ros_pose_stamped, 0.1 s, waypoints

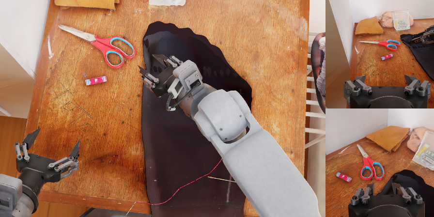R 487 36 49, 52 56 -64, 73 -68 0, 42. L 283 199 100, 78 -14 -61, -15 -99 3, 90. Camera 137 -43 1118, 22 3 -97, 13 -99 0
right_pose: {position: {x: 0.4868, y: 0.0363, z: 0.0489}, orientation: {x: -0.831, y: -0.363, z: -0.387, w: 0.168}}
right_gripper: {position: 0.0422}
left_pose: {position: {x: 0.2833, y: 0.1985, z: 0.1003}, orientation: {x: 0.895, y: -0.063, z: 0.440, w: 0.047}}
left_gripper: {position: 0.0898}

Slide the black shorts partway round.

right_pose: {position: {x: 0.4071, y: -0.1309, z: 0.0498}, orientation: {x: -0.899, y: -0.162, z: -0.401, w: 0.074}}
right_gripper: {position: 0.0432}
